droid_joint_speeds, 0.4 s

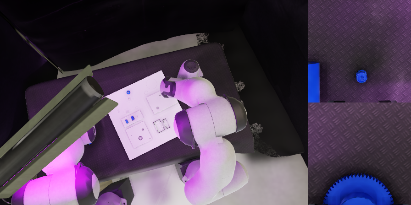R joints 4 29 -12 -135 19 162 13, 492 -337 24, 0 1 -100, 13 -99 -1, 50. L joints -15 17 8 -146 -7 163 38, 447 209 64, 0 0 -100, 13 -99 0, 28. Camera 194 -61 1257, 20 -7 -98, -32 -95 0

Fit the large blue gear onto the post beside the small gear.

[0.00, 0.00, 0.00, 0.00, 0.00, 0.00, 0.00, 0.61, 0.03, 0.15, -0.03, 0.11, -0.06, 0.05, 0.06, 0.64]
